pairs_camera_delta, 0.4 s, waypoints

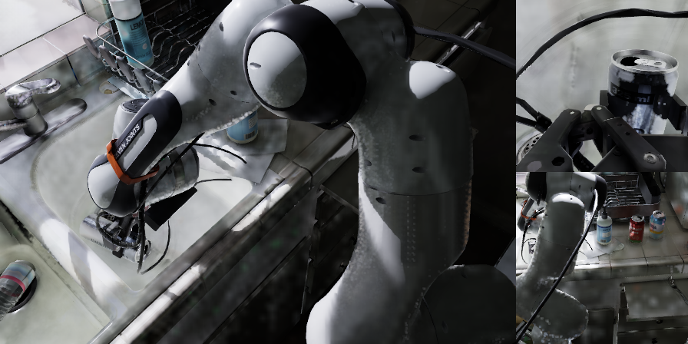R -279 154 954, -25 78 57, -42 45 -79, 57. Camera 711, -3 -63 -78

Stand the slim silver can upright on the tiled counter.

position x=+103 y=-94 z=-91 rotation rx=+18.6 ry=+8.2 rz=-18.7 grip=-1
